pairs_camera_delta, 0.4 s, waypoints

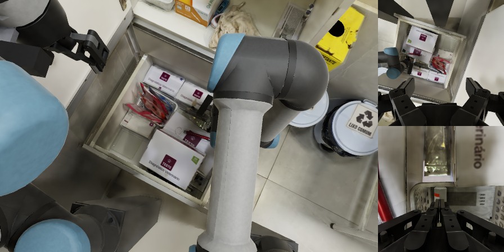R 112 -2 1160, -4 30 95, 51 -82 28, 1. L -196 -108 454, -1 23 97, -98 -18 4, 79. Camera 758, 0 -23 -97

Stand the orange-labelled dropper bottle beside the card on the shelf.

R: position x=-2 y=+6 z=+7 rotation rx=-0.5 ry=-0.3 rz=+0.0 grip=-1 | L: position x=+0 y=+0 z=+0 grip=+1
